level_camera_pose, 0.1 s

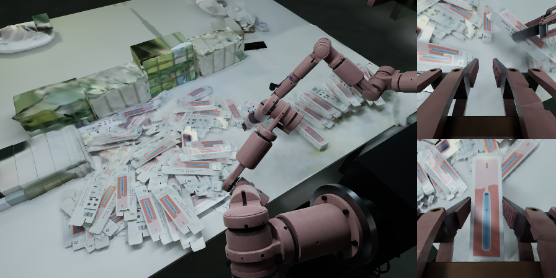R 249 829 868, -50 87 -1, 40 24 88, 48. L 175 788 725, 1 85 53, 93 -20 30, 26. Camera 962, 0 77 64, 100 0 0
R562707467450587499540524588048 L544697431501585553593480530026

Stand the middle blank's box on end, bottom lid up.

R562707467450587499552531580037 L545694432501585553592479533027
